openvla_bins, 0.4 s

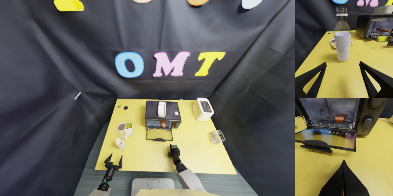R 218 445 879, -12 -40 91, 99 -11 9, 0. L -259 489 793, 17 -59 79, 99 12 -11, 89. Base. Camera 995, 0 -66 -75

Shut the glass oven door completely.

127 121 155 129 128 127 0 128 128 128 128 128 128 255 128 128 128
